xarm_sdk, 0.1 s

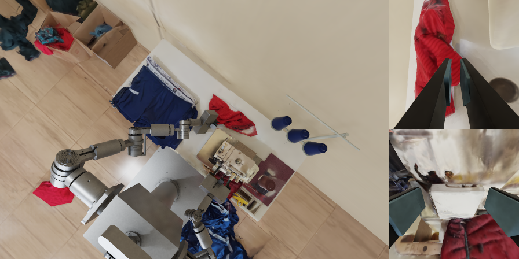R 382 -184 96, 89 1 -46, 1 -100 0, 82. L 601 38 23, 51 -45 -73, -83 -4 -55, 10. Camera 369 26 1308, 9 7 -99, 63 -78 0
right.set_servo_cartesian([382.0, -183.9, 95.7, -179.6, -62.5, 0.3])
right.set_gripper_position(850)
left.set_servo_cartesian([601.1, 38.4, 23.1, -143.0, -23.4, -103.7])
left.set_gripper_position(104)

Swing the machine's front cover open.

right.set_servo_cartesian([386.1, -184.1, 93.5, -180.2, -62.5, 0.4])
left.set_servo_cartesian([601.1, 38.4, 22.1, -143.0, -23.4, -103.7])
left.set_gripper_position(0)
